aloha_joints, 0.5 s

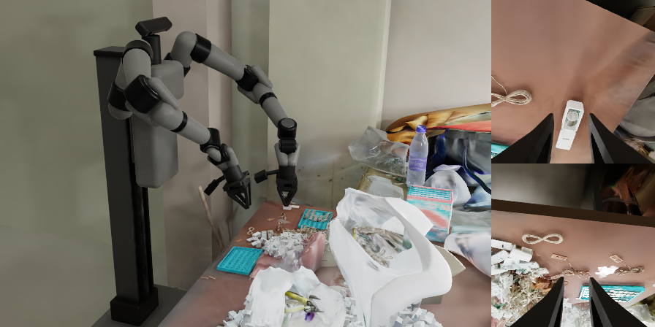R joints -68 52 -100 -118 -71 -5 -48, 351 -90 75, 42 5 -91, -11 99 0, 21. L joints -54 30 -73 -82 -37 -21 -65, 432 73 30, -1 0 -100, -35 94 1, 30. Camera 927 -1648 819, -33 88 -34, 94 35 0
[-0.949, 0.530, -1.273, -1.437, -0.652, -0.374, -1.131, 0.33, -1.195, 0.900, -1.745, -2.062, -1.238, -0.083, -0.844, 0.23]

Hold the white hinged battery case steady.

[-0.929, 0.722, -1.231, -1.532, -0.695, -0.483, -0.800, 0.33, -1.195, 0.900, -1.745, -2.062, -1.238, -0.083, -0.844, 0.24]
